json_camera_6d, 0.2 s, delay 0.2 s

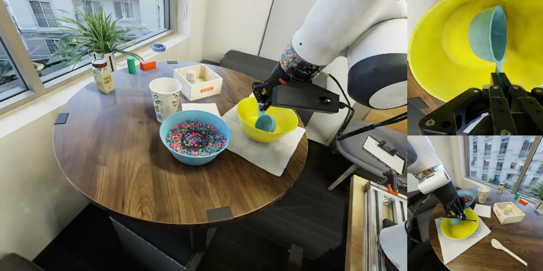R 172 -83 591, -17 39 90, -99 -11 -13, 6. Camera 404, 9 -74 -67
{"arm": {"position": [0.172, -0.083, 0.591], "rotation": [-0.044, 0.913, -0.405, -0.985, -0.107, -0.134], "gripper": 0.006}}

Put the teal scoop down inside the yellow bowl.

{"arm": {"position": [0.175, -0.076, 0.595], "rotation": [-0.066, 0.914, -0.400, -0.983, -0.128, -0.132], "gripper": 0.000}}
